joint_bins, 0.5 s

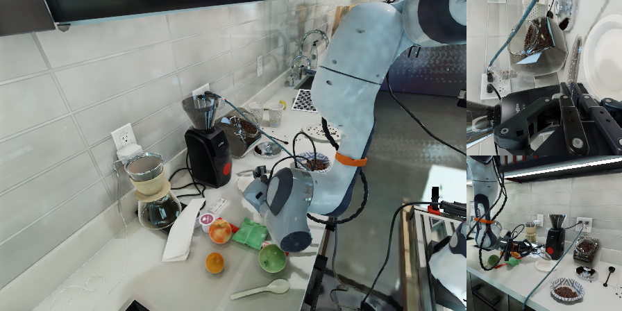R joints -6 30 22 -135 -114 99 71, 574 -65 112, 61 -76 -21, -11 18 -98, 9. Camera 302 529 622, 43 -72 -55, -88 -48 -7

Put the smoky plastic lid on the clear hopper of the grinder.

131 125 126 128 130 130 127 0
